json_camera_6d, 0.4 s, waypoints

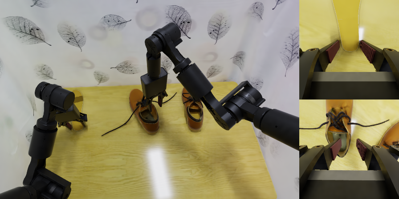R 24 30 907, 4 54 84, 87 -43 23, 43. L -346 124 962, -3 42 91, 97 -19 12, 59. Camera 892, 0 -54 -84
{"right": {"position": [0.024, 0.030, 0.907], "rotation": [-0.486, -0.726, 0.486, 0.873, -0.427, 0.235], "gripper": 0.043}, "left": {"position": [-0.346, 0.124, 0.962], "rotation": [-0.227, -0.885, 0.407, 0.973, -0.193, 0.123], "gripper": 0.059}}

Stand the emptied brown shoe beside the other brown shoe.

{"right": {"position": [0.024, 0.047, 0.932], "rotation": [-0.492, -0.722, 0.487, 0.870, -0.435, 0.234], "gripper": 0.044}, "left": {"position": [-0.346, 0.111, 0.941], "rotation": [-0.237, -0.887, 0.397, 0.971, -0.201, 0.130], "gripper": 0.064}}
